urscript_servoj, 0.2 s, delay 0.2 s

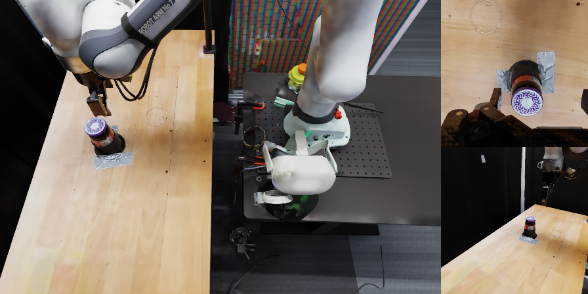R joints 0 8 11 -115 -5 126 3, 581 102 259, 3 -5 -100, -18 98 -5, 84. Camera 248 536 884, 3 -45 -89, -100 -8 0
servoj([0.0014, 0.1385, 0.1981, -2.0113, -0.0934, 2.2012, 0.0594])
rq_move(0)

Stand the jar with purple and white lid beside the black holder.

servoj([0.0035, 0.3377, 0.1915, -1.8321, -0.1069, 2.2070, 0.0648])
